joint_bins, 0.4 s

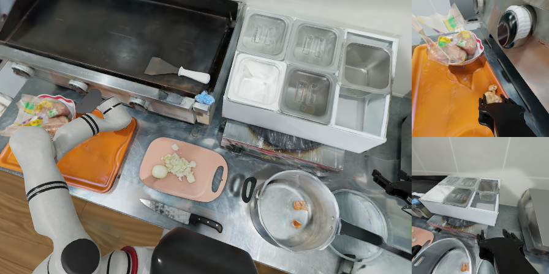R joints 2 51 -57 -95 -84 -78 170, 409 -407 310, 71 22 -67, 29 -96 0, 62. L joints -48 -61 145 69 117 70 76, 398 514 50, 15 48 -87, 95 -30 -1, 48. Camera 146 20 901, 34 11 -93, 31 -95 0

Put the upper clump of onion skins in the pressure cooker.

128 128 128 128 128 128 128 255 125 137 125 136 122 136 129 167
